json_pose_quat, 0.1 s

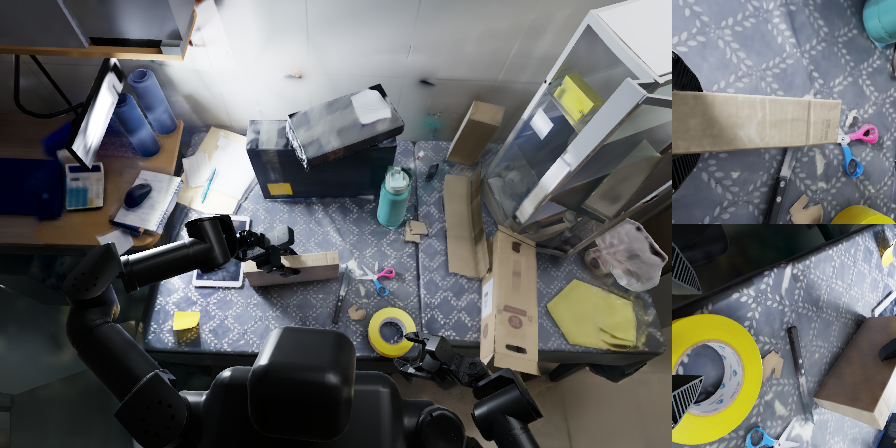R 203 -235 105, 35 66 -66, 88 -47 0, 63. L 439 76 100, 8 -57 -82, -99 -14 0, 37. Camera -17 -41 1227, 47 0 -88, 3 -100 2
{"right": {"position": [0.203, -0.235, 0.105], "rotation": [0.213, -0.781, -0.471, -0.351], "gripper": 0.063}, "left": {"position": [0.439, 0.076, 0.100], "rotation": [0.196, 0.720, -0.625, 0.229], "gripper": 0.037}}

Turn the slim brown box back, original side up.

{"right": {"rotation": [0.213, -0.782, -0.470, -0.350], "gripper": 0.064}, "left": {"position": [0.438, 0.075, 0.099], "rotation": [0.197, 0.719, -0.626, 0.231], "gripper": 0.000}}
